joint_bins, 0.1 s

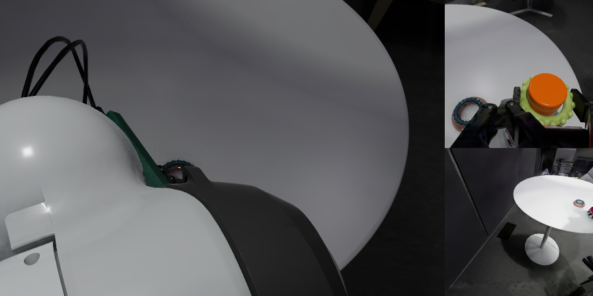R joints 2 5 1 -146 -80 125 -35, 462 -145 167, 19 -80 -56, -97 -24 0, 64. Camera 11 -14 950, 55 -19 -81, -33 -94 0

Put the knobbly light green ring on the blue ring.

128 132 128 129 126 128 131 71
